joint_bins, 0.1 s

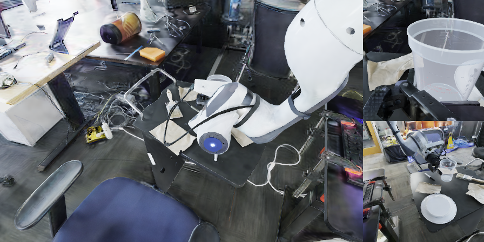R joints 48 57 -30 -107 -58 122 -30, 587 -32 119, 26 -93 -27, -96 -27 -2, 79. Camera 428 591 586, 32 -64 -69, -90 -44 -1

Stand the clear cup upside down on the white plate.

128 128 128 128 128 128 127 112
